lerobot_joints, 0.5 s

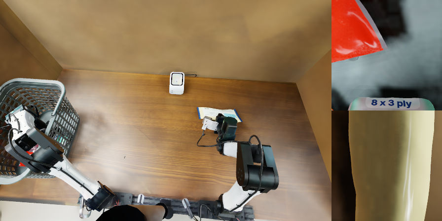R joints -1 107 37 41 1 -91, 451 -267 60, 87 -3 -49, 49 -1 87, 23. L joints 52 129 106 -70 0 -20, 256 583 55, -4 -5 -100, 95 -32 -2, 49. Camera 16 -3 900, 47 4 -88, 8 -100 0
{"right_j1.pos": -1.3, "right_j2.pos": 107.2, "right_j3.pos": 37.2, "right_j4.pos": 40.9, "right_j5.pos": 0.6, "right_j6.pos": -91.1, "right_grip.pos": 21, "left_j1.pos": 52.3, "left_j2.pos": 129.3, "left_j3.pos": 106.0, "left_j4.pos": -70.4, "left_j5.pos": -0.4, "left_j6.pos": -19.8, "left_grip.pos": 46}

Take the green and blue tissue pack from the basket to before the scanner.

{"right_j1.pos": -1.3, "right_j2.pos": 107.2, "right_j3.pos": 37.2, "right_j4.pos": 40.9, "right_j5.pos": 0.6, "right_j6.pos": -91.1, "right_grip.pos": 0, "left_j1.pos": 52.5, "left_j2.pos": 115.1, "left_j3.pos": 120.7, "left_j4.pos": -77.4, "left_j5.pos": -2.8, "left_j6.pos": -11.8, "left_grip.pos": 7}
